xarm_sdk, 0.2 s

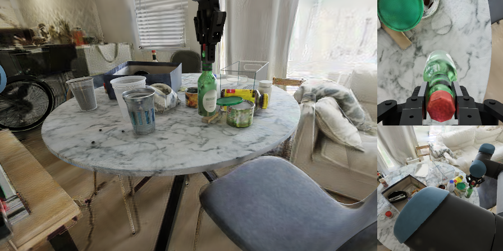R 495 -390 223, -1 0 -100, -58 -82 0, 23. Camera 105 -648 273, 68 57 -46, 62 -78 -5
arm.set_servo_cartesian([495.2, -390.1, 223.2, 180.0, 0.5, -35.3])
arm.set_gripper_position(228)

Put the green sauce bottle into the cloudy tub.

arm.set_servo_cartesian([485.6, -314.2, 304.4, 179.8, -0.1, -35.2])
arm.set_gripper_position(0)
